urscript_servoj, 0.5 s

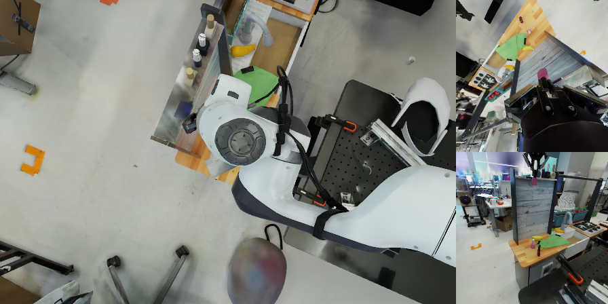R joints 45 20 -41 -108 -1 141 49, 690 58 484, 31 -18 -93, 62 78 6, 16. Camera 584 162 1259, 2 -5 -100, -91 -42 0
servoj([0.7888, 0.3535, -0.7075, -1.8851, -0.0101, 2.4577, 0.8523])
rq_move(207)

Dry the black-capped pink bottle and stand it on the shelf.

servoj([0.6936, 0.4296, -0.6764, -1.5745, 0.0450, 2.1992, 0.7848])
rq_move(255)
